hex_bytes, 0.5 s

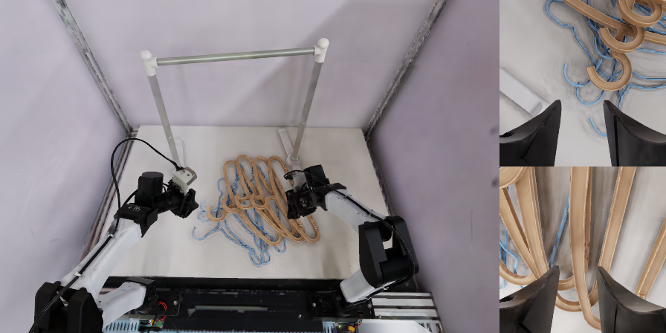R 174 896 413, -41 87 28, 85 25 47, 37. L -187 802 412, 55 59 59, 75 -5 -65, 42. Camera 958, 1 82 57, 100 -1 0

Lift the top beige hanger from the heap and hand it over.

8008008008098127F791979D9446ED4C66E3AFE840
